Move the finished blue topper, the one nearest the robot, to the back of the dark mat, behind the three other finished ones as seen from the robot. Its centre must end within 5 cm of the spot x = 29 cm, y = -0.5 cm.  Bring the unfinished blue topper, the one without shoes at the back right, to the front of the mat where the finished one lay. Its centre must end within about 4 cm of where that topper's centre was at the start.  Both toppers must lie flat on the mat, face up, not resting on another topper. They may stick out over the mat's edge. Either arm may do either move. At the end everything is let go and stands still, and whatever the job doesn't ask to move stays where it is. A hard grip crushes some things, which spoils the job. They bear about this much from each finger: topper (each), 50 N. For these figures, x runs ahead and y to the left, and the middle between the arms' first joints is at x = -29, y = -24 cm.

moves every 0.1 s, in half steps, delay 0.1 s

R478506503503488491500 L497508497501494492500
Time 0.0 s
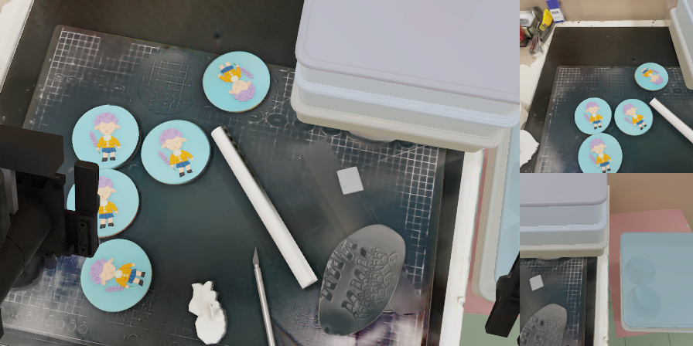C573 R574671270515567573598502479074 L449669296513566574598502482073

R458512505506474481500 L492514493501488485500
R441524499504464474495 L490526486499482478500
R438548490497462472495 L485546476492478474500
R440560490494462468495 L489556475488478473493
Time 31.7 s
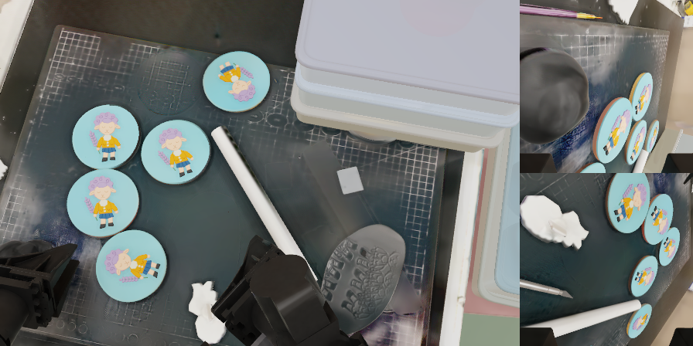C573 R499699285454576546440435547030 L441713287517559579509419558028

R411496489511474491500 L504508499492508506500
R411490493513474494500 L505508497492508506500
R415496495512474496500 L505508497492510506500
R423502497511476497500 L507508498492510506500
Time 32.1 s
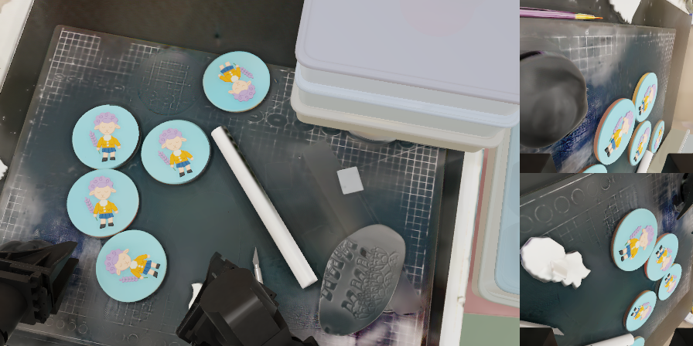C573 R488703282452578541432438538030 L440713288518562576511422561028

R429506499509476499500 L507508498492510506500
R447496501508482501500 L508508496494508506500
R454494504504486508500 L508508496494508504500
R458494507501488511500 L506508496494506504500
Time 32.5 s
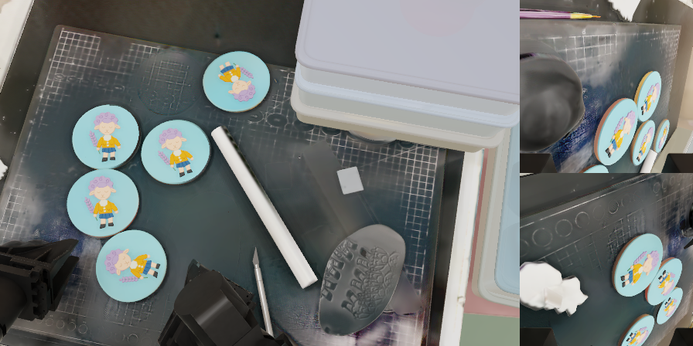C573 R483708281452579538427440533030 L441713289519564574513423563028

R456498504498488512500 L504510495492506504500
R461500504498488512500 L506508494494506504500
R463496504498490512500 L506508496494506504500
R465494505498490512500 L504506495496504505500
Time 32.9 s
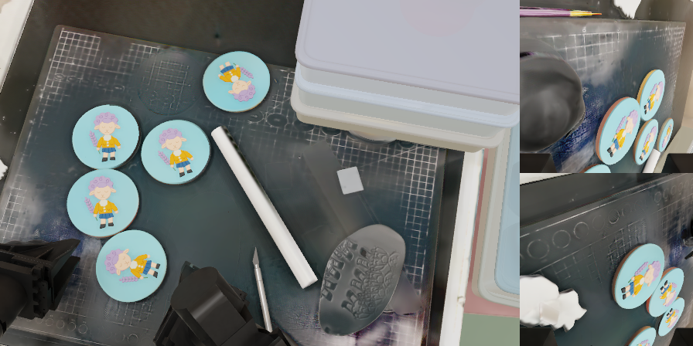C573 R480712281449580533427440534030 L441714288520566572515425565028

R466492508500490513500 L501504498
R468492508500492513500 L498504499497502503500
R470490509500492513500 L497502501
R475486511501494511500 L497502503
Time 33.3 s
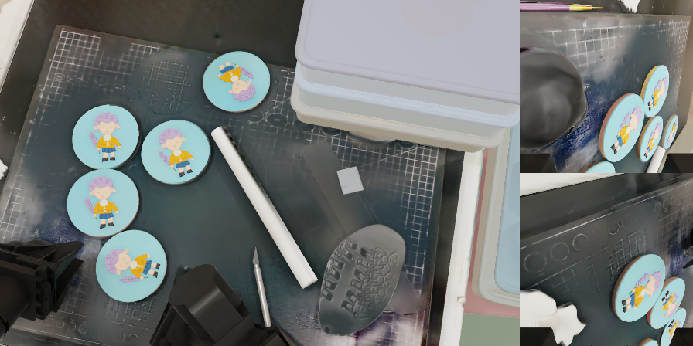C573 R478714280446579529428439534030 L442714288521568571518426565028

R477480511503496509500
R479476512506496508500
R479476512506496508500
R479476512506496508500
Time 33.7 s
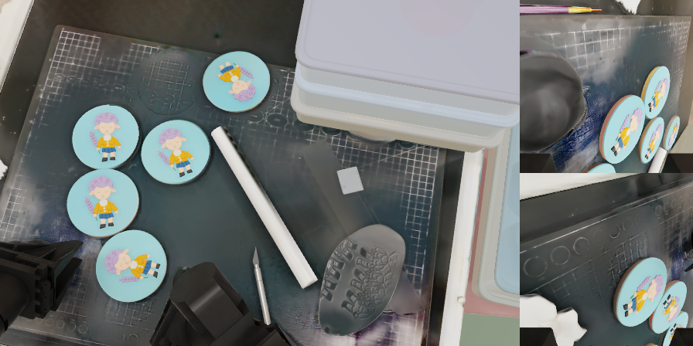C573 R477715280446579528428439534030 L441714288520568571518427565028

R479476512506496508500
R484480509504498506500
R491490503
R496498501
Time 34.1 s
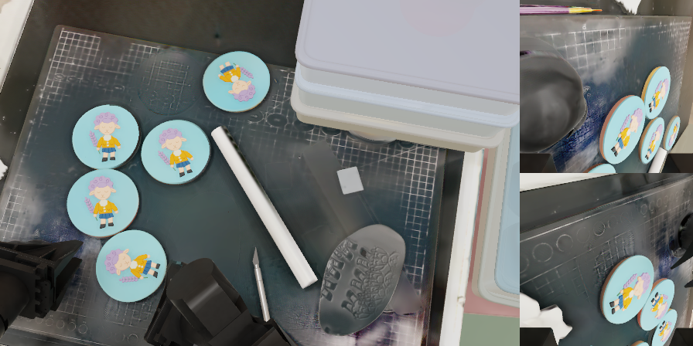C573 R475712282443577529430436532030 L441714288520568571518427565028

hold
hold
R478506508497496501500 L501506498498500499500
R463512515492492504500 L501512498496500499500
R466514512492492504500 L501512498
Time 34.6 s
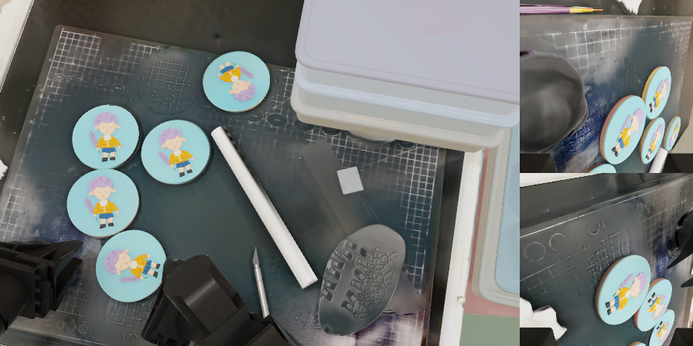C573 R472712284441576528431435531030 L442715288520569570518427566028

R482522498491492501500 L500514500496502501500
R496530492492494499500 L499516502
R500532494492494497500 L499520504497502501500
R504532495492496497500 L499518504497502501500
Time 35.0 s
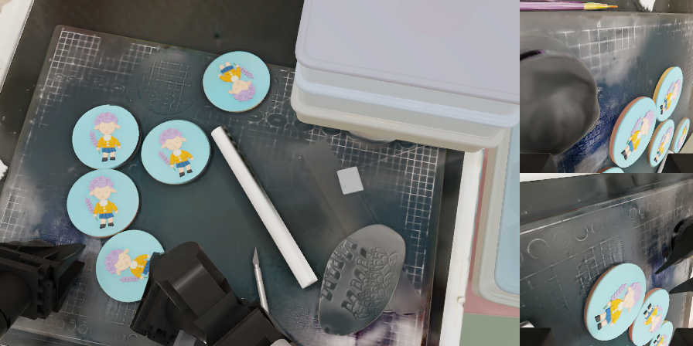C573 R469716284440576523430435531030 L442718288521571567518430569028

R504520499 L499512502
R506516502 L499508504
R504514501496498499500 L498506506
R504514501 L501506504502502501500
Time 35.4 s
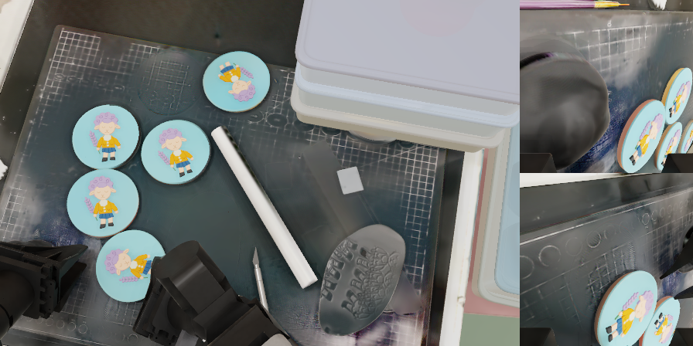C573 R469719284440577521429436531030 L441720288521572566518430570028

R506516502 L500510500
R506516502 L500510500500502500500
R506516502496500499500 L500512500
R506516500 L501514498
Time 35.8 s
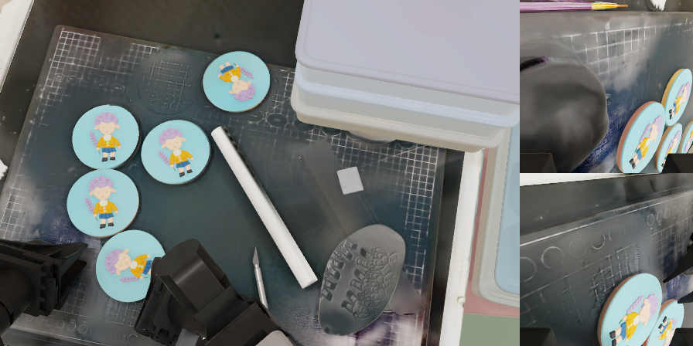C573 R469720284439577520429437531030 L441721289521572566519430569028

R506516500 L501514496
R509516499 L500514494
R509516499 L501514492
R509516499 L501514492
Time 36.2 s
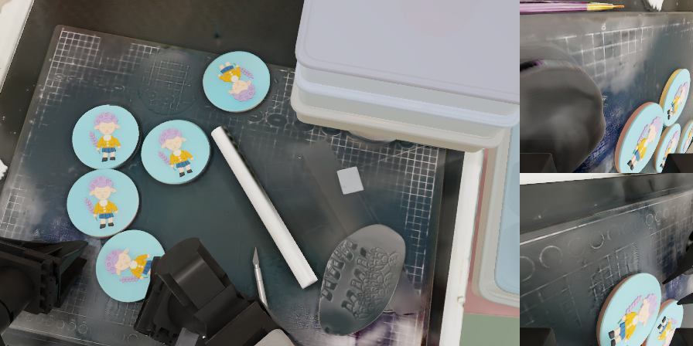C573 R469720284439577519429436531030 L441721289522571567519430569028

R509516499 L501514492
R508516501 L501514492
R509516499 L501514492
R506516500 L501514492
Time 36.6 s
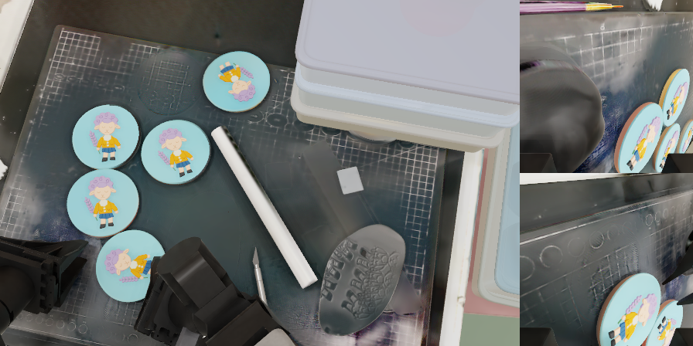C573 R469720284439577519430436531030 L441721289522571567519429568028

R506516500 L501514492
R507514498 L501514492
R506514500 L501514492
R506514500 L501514492
R506514500 L501514492
R507510498 L501506496494502500500
R507508498 L503498499492504499500
R507506498499500497500 L505496497492506497500
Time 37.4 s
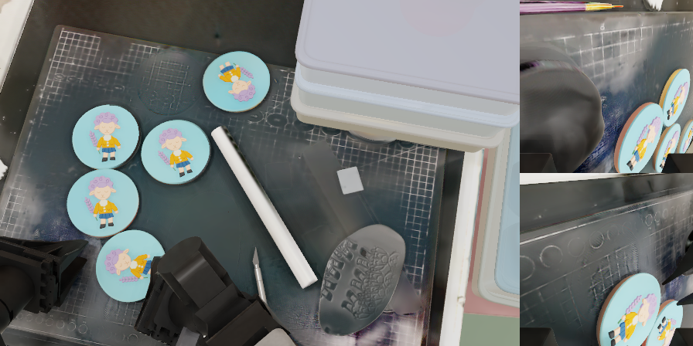C573 R469720284439577519430436531030 L441721289522572565519431570028

R507504498 L510496495497508497500
R507504498 L518496491499510491500
R507504498 L528496486498514487500
R507502498 L535496482498518482500
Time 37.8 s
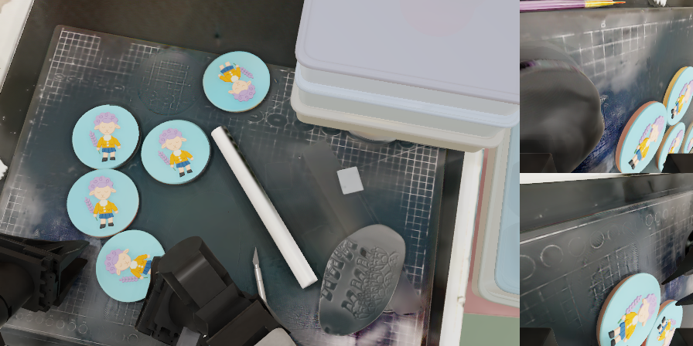C573 R469720284438577519429436530030 L442721289525573563520432571028

R507502498 L540496482499520478500
R507502498 L532496486499516483500
R507502498 L532496486498512487500
R506500500 L530496487499510489500
